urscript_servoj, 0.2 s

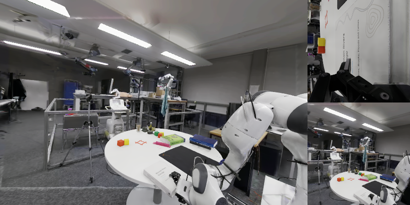R joints 66 48 -20 -116 -97 135 63, 538 313 15, 86 -29 -43, -45 -2 -89, 88. Camera 149 872 548, 74 -67 -7, -67 -74 8
servoj([1.1529, 0.8387, -0.3573, -2.0161, -1.6947, 2.3541, 1.0996])
rq_move(0)

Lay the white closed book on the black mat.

servoj([1.1673, 0.8358, -0.3648, -2.0196, -1.7059, 2.3296, 1.1132])
